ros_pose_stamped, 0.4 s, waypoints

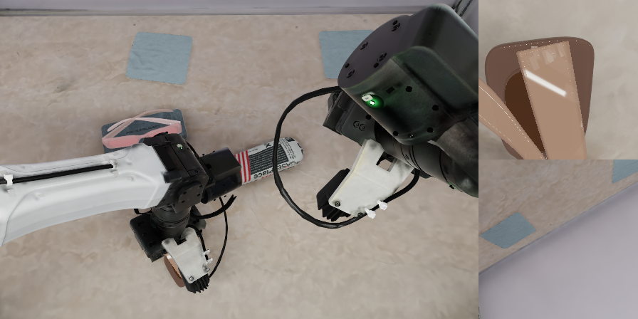R 239 -153 343, 67 11 -73, 28 87 40, 60. L 178 105 29, -14 19 -97, -52 82 23, 43. Camera 1 -11 701, 45 -2 -89, -2 -100 1
right_pose: {position: {x: 0.2391, y: -0.1527, z: 0.3434}, orientation: {x: 0.209, y: 0.907, z: 0.140, w: 0.338}}
right_gripper: {position: 0.0601}
left_pose: {position: {x: 0.1783, y: 0.1049, z: 0.0286}, orientation: {x: 0.279, y: -0.953, z: -0.112, w: 0.038}}
left_gripper: {position: 0.0426}

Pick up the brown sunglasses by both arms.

right_pose: {position: {x: 0.2392, y: -0.1527, z: 0.3435}, orientation: {x: 0.212, y: 0.905, z: 0.136, w: 0.342}}
right_gripper: {position: 0.0604}
left_pose: {position: {x: 0.1781, y: 0.1045, z: 0.0287}, orientation: {x: 0.278, y: -0.953, z: -0.112, w: 0.037}}
left_gripper: {position: 0.0319}
